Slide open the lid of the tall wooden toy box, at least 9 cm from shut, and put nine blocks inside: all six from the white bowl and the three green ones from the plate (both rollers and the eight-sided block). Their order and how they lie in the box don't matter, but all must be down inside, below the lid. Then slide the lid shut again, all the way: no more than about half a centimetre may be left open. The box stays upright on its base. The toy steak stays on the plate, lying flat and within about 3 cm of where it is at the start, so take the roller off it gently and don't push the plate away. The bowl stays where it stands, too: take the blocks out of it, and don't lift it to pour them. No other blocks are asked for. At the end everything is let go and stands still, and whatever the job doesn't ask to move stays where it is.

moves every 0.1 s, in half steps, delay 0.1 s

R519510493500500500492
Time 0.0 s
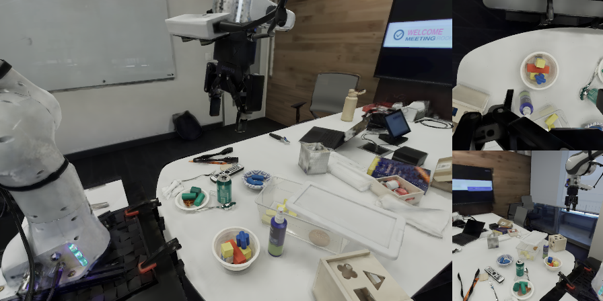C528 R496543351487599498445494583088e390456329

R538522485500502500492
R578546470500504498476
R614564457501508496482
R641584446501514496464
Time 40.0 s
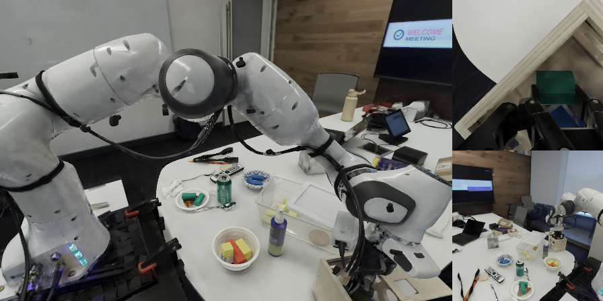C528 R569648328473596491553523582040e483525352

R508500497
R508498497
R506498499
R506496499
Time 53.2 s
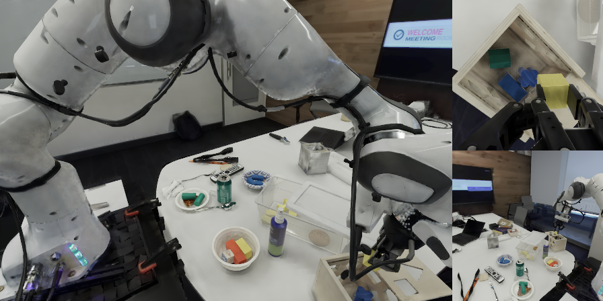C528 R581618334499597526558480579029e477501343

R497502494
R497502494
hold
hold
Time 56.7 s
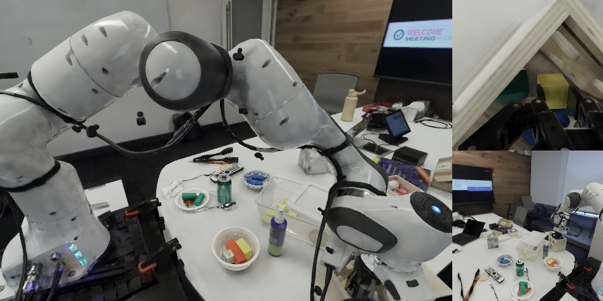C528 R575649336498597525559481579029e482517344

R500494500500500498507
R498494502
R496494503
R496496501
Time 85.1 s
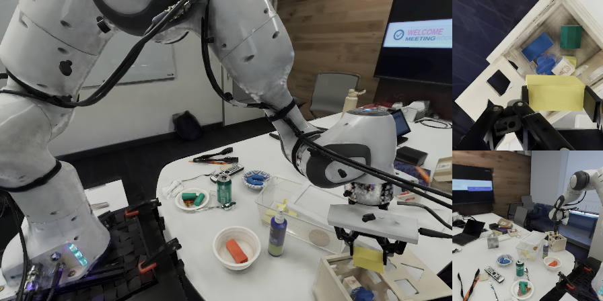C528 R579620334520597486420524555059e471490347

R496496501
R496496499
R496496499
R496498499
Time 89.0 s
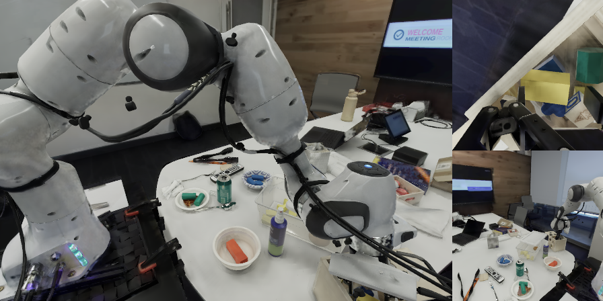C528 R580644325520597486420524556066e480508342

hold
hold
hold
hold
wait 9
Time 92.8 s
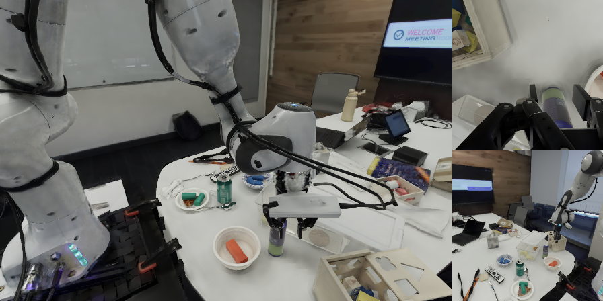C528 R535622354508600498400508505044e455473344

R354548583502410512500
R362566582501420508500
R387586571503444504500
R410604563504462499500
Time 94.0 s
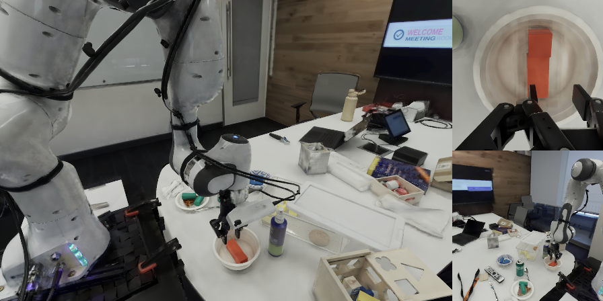C528 R499647372497600499413497451044e462480354

R516502507
R509504506
R505504503
hold
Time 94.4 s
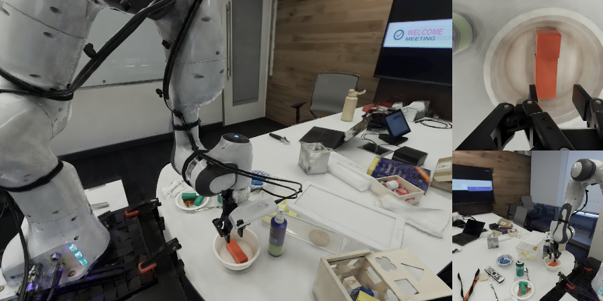C528 R502647373499600500413499451044e463481354

hold
hold
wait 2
R507520503500498500506
R513544506500496500506
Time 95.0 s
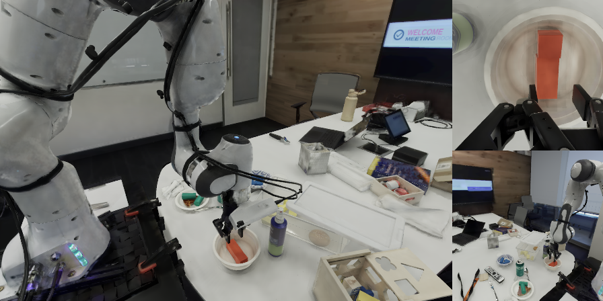C528 R502647373499600500413499451044e464482354

R513564506
R511578502
R506574499
R504564499
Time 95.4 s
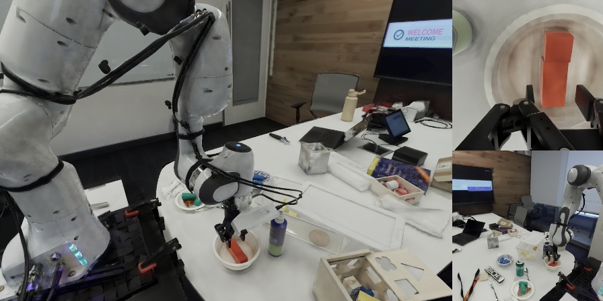C528 R503654374499600500414499450050e468487355

R497538496
R493514495
R495500495
R497494496
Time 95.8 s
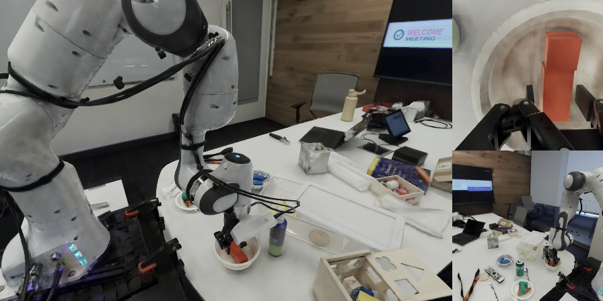C528 R502661374499600501414499449050e471493357

R497494496
R497494496
R497494496
R497494496
R497494496500500498460
R497494496500500498460
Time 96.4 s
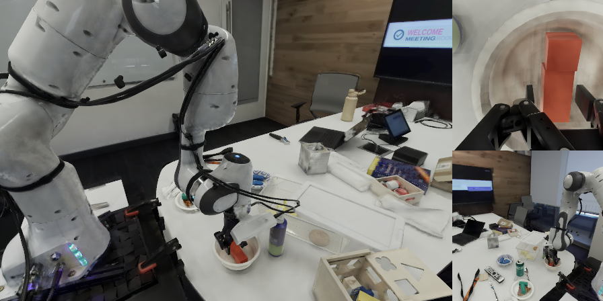C528 R502661374499600500414499449048e471493358

R495494497500500500460
R496494499500500500465
R498494498500500500472
R498494498500500500472
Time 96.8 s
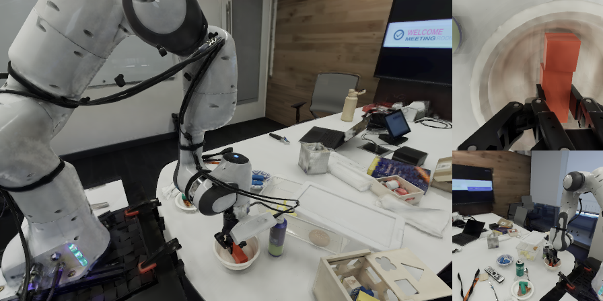C528 R502661373500600500414500449029e471493359

R498494498500500500472
R500496500
hold
hold
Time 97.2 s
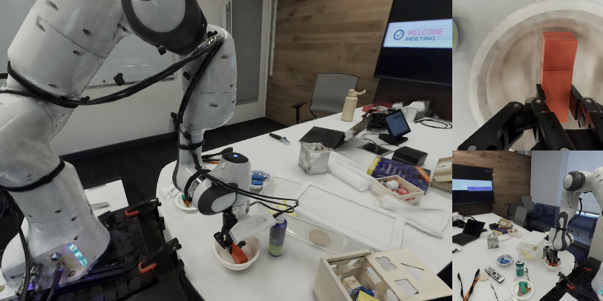C528 R501660373500600500414500449029e471493358

hold
R489478496
R479456494
R481424493
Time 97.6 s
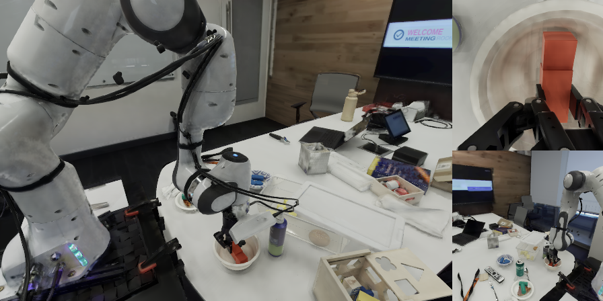C528 R501659373500600500414500449029e470491358

R484398493
R496368489
R503350483
R541344466499502504490
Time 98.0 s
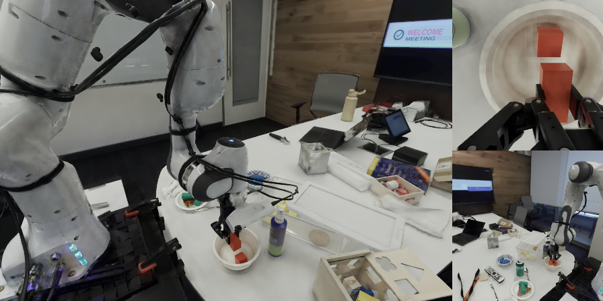C528 R500647374501600501413502450029e462481354

R574348450497504505490
R616376434499512504490
R647404433499518504490
R661438437501524506490
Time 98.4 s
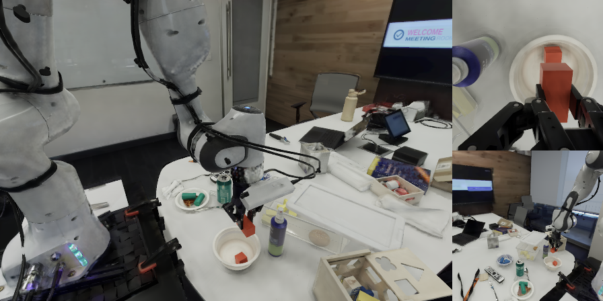C528 R512625366502600499411501454029e450468343

R668466441505528507490
R669490445507530507490
R673508445507532507490
R675524442508528509490
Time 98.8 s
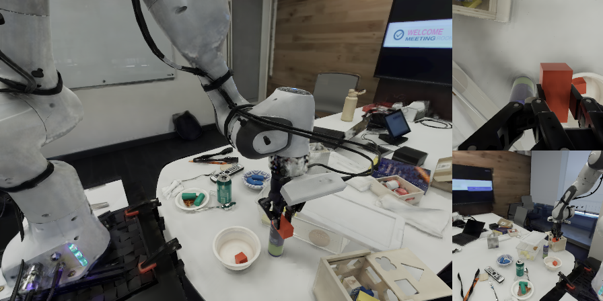C528 R536615354503600497405502468029e451470339

R677530442508528509490
R669534447510520508490
R662536453509514506490
R632536468509508506490
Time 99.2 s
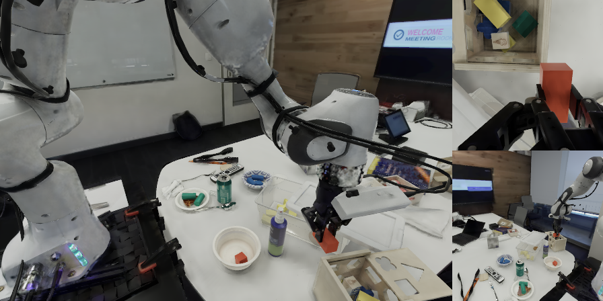C528 R559614343503600496402502480029e462479336

R604536479509504506490
R566532496510500508490
R540528507510498508490
R523522514511498506490
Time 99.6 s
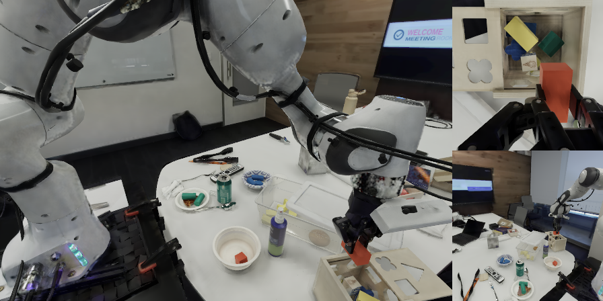C528 R572616337502600496401502484029e470489334

R513518516511496506490
R509516517511496506490
R507516517509496506490
R507514515509498504490
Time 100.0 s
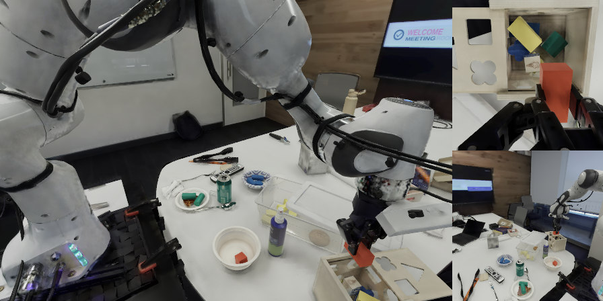C528 R574617337501600497401501484029e471491334

R506512511507498503490
R505506507
hold
hold
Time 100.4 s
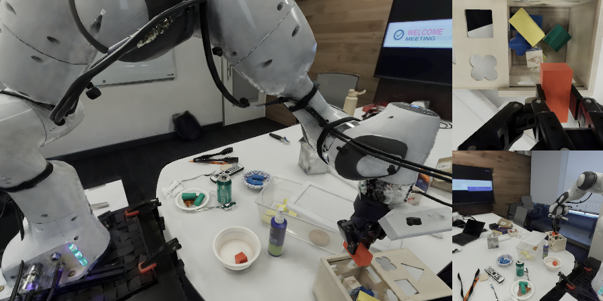C528 R575619339499600500402499483029e473494334

R498496498
R495496497
R496498499
R496498499
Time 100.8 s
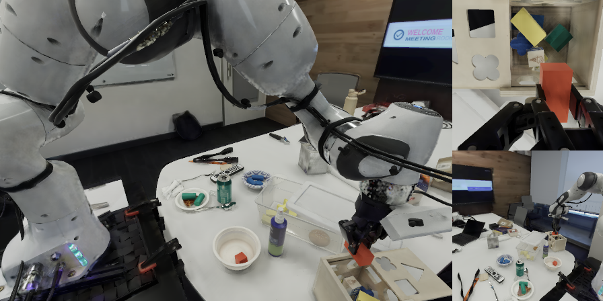C528 R575619339499600501401500483029e473494333

R496498501
R496498501
R496498499
R496498499
R496498499
R496498499
R496498499
R496498499
R496498499
R496498499
R498496498
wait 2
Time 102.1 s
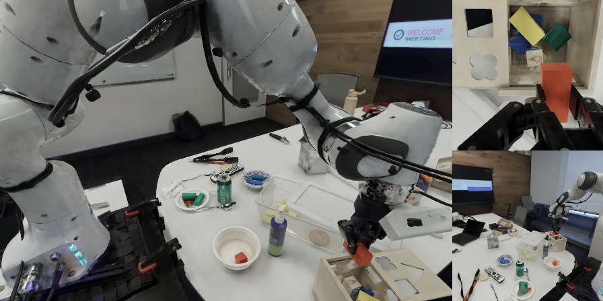C528 R575619339499600501402499483029e473494333

hold
hold
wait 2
R489506484
R478510469
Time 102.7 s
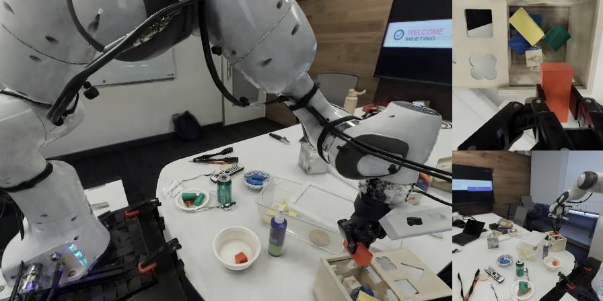C528 R574619339499600501402499483029e472493333

R481524465
R492534465
R502554479
R511572492
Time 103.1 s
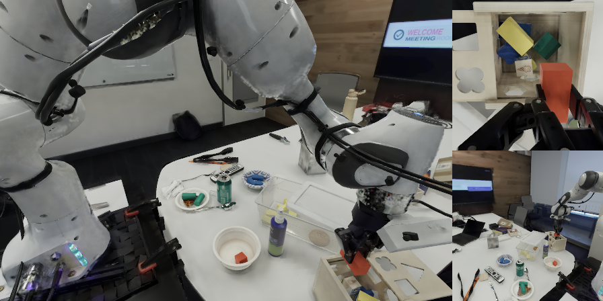C528 R571621334497600500401497484029e472493331

R514586501
R517592503
R521586502499498494490
R525576504497498494490
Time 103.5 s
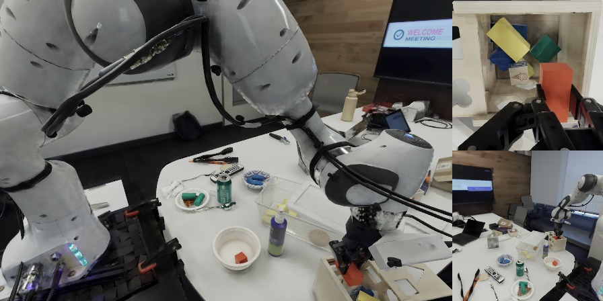C528 R569631334497600501401497484029e474497331

R527564503497496494490
R527558505497496494490
R521538502495496495490
R514524500495496495490
